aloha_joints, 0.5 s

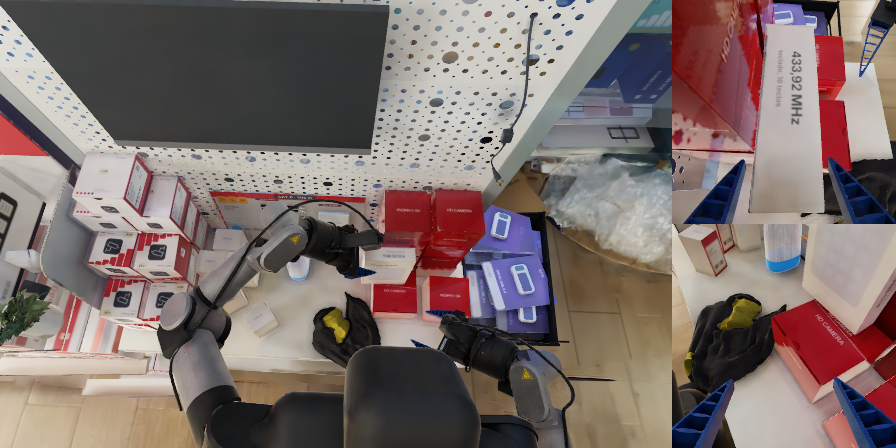R joints 21 -38 -13 -136 99 -67 38, 263 -158 153, 39 70 -60, 87 -49 0, 80. L joints -57 43 -34 -94 -88 -70 -51, 414 -16 235, 5 -73 -68, -100 -7 0, 65. Camera 78 55 1200, 41 2 -91, 5 -100 0
[-1.000, 0.751, -0.596, -1.640, -1.528, -1.222, -0.882, 0.64, 0.375, -0.663, -0.219, -2.365, 1.719, -1.171, 0.663, 0.80]

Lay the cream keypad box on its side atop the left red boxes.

[-1.005, 0.729, -0.618, -1.626, -1.548, -1.203, -0.886, 0.23, 0.375, -0.663, -0.219, -2.365, 1.719, -1.171, 0.663, 0.80]
